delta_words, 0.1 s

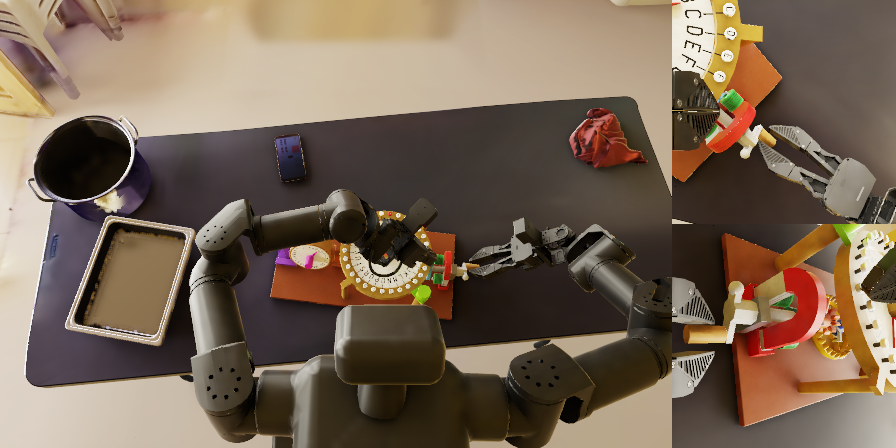R 354 1317 425, -72 69 -5, 13 21 97, 27. L 211 1198 415, 49 86 14, 56 -18 -81, 0. Camera 1351, -2 92 39, 100 2 0

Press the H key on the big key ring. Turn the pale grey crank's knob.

R near 1 tipaway 0 close 13 L right 0
